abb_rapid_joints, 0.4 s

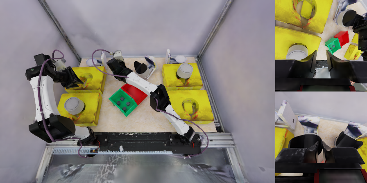R joints 50 146 140 -26 45 14, 503 112 167, 93 1 -38, 6 -99 14, 14. L joints 24 83 92 -73 23 -5, 293 358 258, 53 -19 -83, 29 -88 38, 34. Camera -111 -23 857, 49 3 -87, 0 -100 -3
T_ROB_R: MoveAbsJ [49.9,145.5,139.9,-25.6,45.2,14.1], vmax, fine, tool0;
T_ROB_R: g_MoveTo 14.3;
T_ROB_L: MoveAbsJ [23.7,82.8,92.0,-72.8,22.7,-5.0], vmax, fine, tool0;
T_ROB_L: g_MoveTo 34.4;

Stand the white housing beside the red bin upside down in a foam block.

T_ROB_R: MoveAbsJ [46.6,125.5,126.9,-16.4,41.0,34.7], vmax, fine, tool0;
T_ROB_R: g_MoveTo 0.2;
T_ROB_L: MoveAbsJ [25.0,107.9,122.2,-86.2,57.9,-11.0], vmax, fine, tool0;
T_ROB_L: g_MoveTo 34.6;
